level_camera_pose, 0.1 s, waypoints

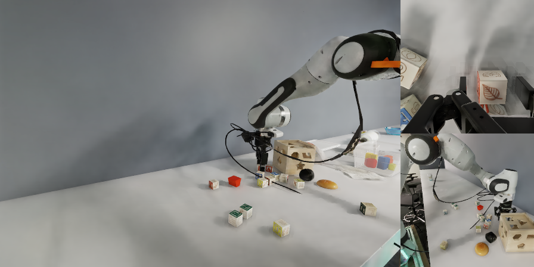R 307 354 931, 0 100 0, 7 0 100, 62. Camera 372, 0 19 98, 100 -1 0
R577589483500600500507500600062

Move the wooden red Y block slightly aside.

R577588482500600500507500600062
